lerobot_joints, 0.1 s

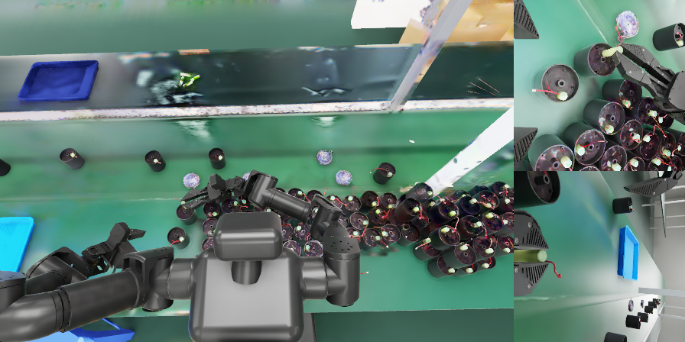R joints -41 -13 67 -84 -29 14 40, 347 270 109, -17 93 -34, 98 18 0, 15. L joints -27 149 -91 -144 55 -21 -20, 167 353 174, 41 -40 -82, -69 -72 0, 97. Camera -101 -36 1227, 46 1 -89, -2 -100 -2
{"right_j1.pos": -41.4, "right_j2.pos": -13.3, "right_j3.pos": 67.5, "right_j4.pos": -84.4, "right_j5.pos": -29.0, "right_j6.pos": 13.5, "right_j7.pos": 40.4, "right_grip.pos": 14, "left_j1.pos": -27.4, "left_j2.pos": 149.1, "left_j3.pos": -91.1, "left_j4.pos": -143.9, "left_j5.pos": 54.5, "left_j6.pos": -21.3, "left_j7.pos": -20.2, "left_grip.pos": 90}

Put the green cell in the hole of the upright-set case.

{"right_j1.pos": -41.5, "right_j2.pos": -13.3, "right_j3.pos": 67.6, "right_j4.pos": -84.3, "right_j5.pos": -29.1, "right_j6.pos": 13.5, "right_j7.pos": 40.4, "right_grip.pos": 0, "left_j1.pos": -27.4, "left_j2.pos": 149.1, "left_j3.pos": -91.1, "left_j4.pos": -143.9, "left_j5.pos": 54.5, "left_j6.pos": -21.3, "left_j7.pos": -20.2, "left_grip.pos": 91}
